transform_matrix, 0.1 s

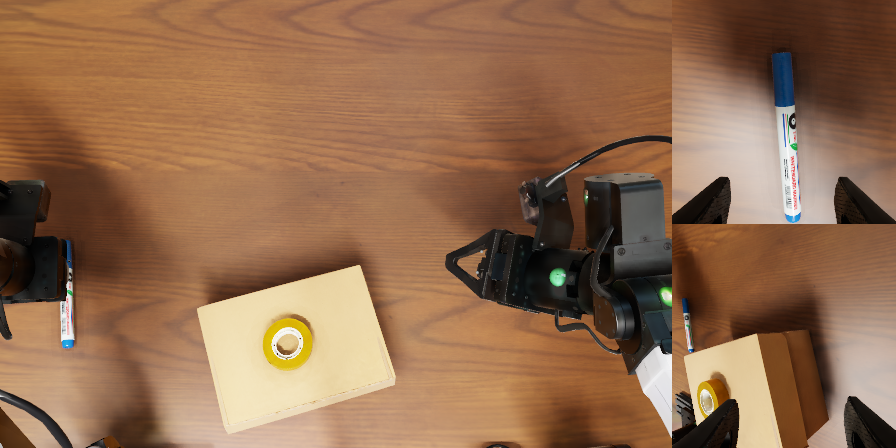R 232 -127 182, 31 61 -73, 2 -77 -64, 47. L 247 358 87, 21 0 -98, 2 -100 0, 47. Camera 24 36 908, 33 -3 -94, 0 -100 3
right matrix: 0.950 0.015 0.311 0.232 -0.187 -0.769 0.611 -0.127 0.248 -0.639 -0.728 0.182; gripper: 0.047
left matrix: 0.978 0.024 0.206 0.247 0.024 -1.000 0.003 0.358 0.206 0.002 -0.979 0.087; gripper: 0.047

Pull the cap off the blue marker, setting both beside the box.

right matrix: 0.951 0.014 0.310 0.232 -0.188 -0.769 0.611 -0.127 0.247 -0.639 -0.728 0.182; gripper: 0.048
left matrix: 0.976 0.109 0.188 0.278 0.108 -0.994 0.012 0.361 0.188 0.009 -0.982 0.048; gripper: 0.046
